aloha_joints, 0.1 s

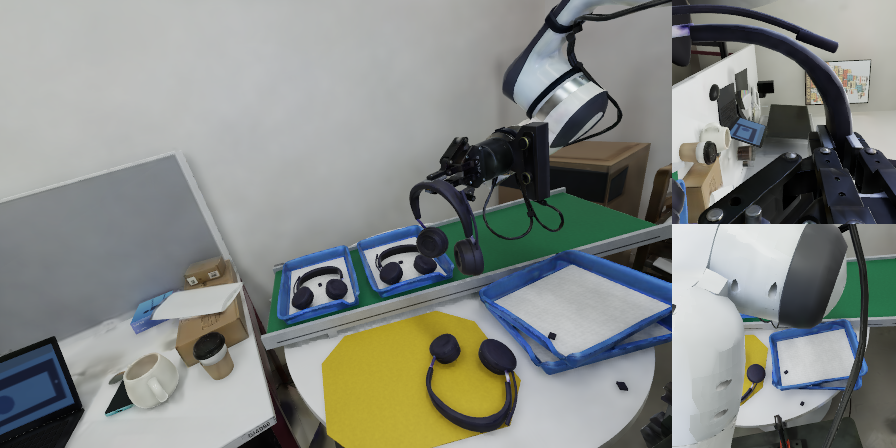R joints -50 33 28 -109 55 81 -44, 515 36 406, -12 99 -2, 6 3 100, 12. Camera 58 315 599, 90 -17 -40, -28 -93 -24
[-0.872, 0.574, 0.495, -1.911, 0.957, 1.408, -0.774, 0.13]

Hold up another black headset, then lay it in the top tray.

[-0.878, 0.577, 0.497, -1.906, 0.958, 1.405, -0.775, 0.00]
